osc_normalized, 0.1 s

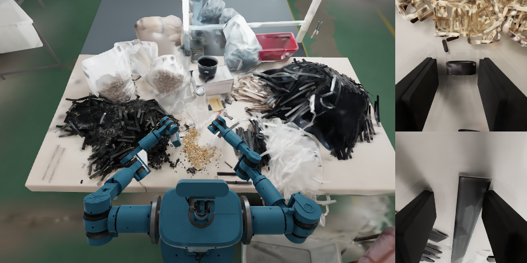R 655 -185 15, 23 -19 -95, 69 72 3, 36. L 587 142 17, 6 -20 -98, -96 -29 0, 31. Camera -148 22 1396, 51 -1 -86, 1 -100 1

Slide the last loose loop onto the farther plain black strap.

[-0.007, -0.004, 0.003, -0.007, 0.002, 0.007, 0.78, -0.002, 0.001, -0.003, 0.000, 0.000, 0.000, 0.60]
